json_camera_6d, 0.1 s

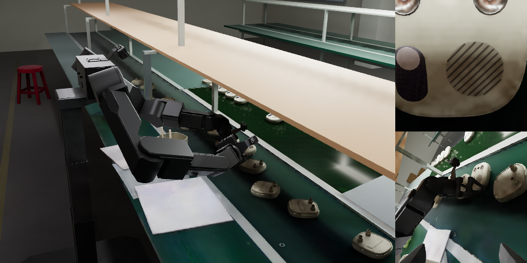R 139 61 1583, 23 -16 96, 53 85 1, 58. L 171 95 2010, 38 82 44, 34 31 -88, 99. Camera 804, 0 -94 -34
{"right": {"position": [0.139, 0.061, 1.583], "rotation": [0.818, -0.505, -0.275, 0.529, 0.848, 0.015], "gripper": 0.058}, "left": {"position": [0.171, 0.095, 2.010], "rotation": [0.860, -0.484, 0.162, 0.344, 0.315, -0.885], "gripper": 0.099}}

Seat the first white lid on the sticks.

{"right": {"position": [0.138, 0.062, 1.583], "rotation": [0.818, -0.505, -0.275, 0.529, 0.848, 0.015], "gripper": 0.059}, "left": {"position": [0.170, 0.092, 2.016], "rotation": [0.859, -0.484, 0.167, 0.350, 0.317, -0.881], "gripper": 0.100}}
